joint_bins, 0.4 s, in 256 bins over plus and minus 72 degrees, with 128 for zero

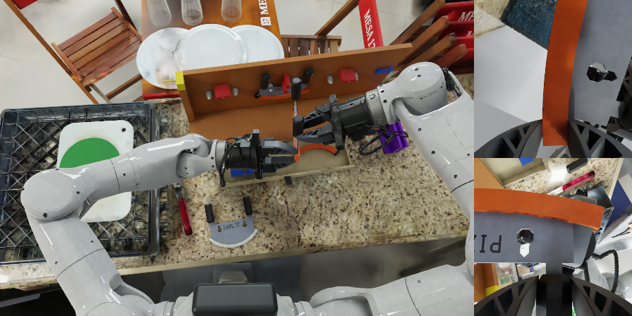R joints 60 -45 -71 -84 -81 -12 -80, 405 -151 335, -10 82 -56, -95 9 29, 24. L joints -4 -53 24 -103 159 38 -15, 363 -146 282, -4 -99 16, 54 11 84, 26. Camera 137 4 974, 30 -1 -95, 0 -100 1

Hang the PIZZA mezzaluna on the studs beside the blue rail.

128 128 128 128 128 128 128 0 127 129 128 127 125 128 130 69
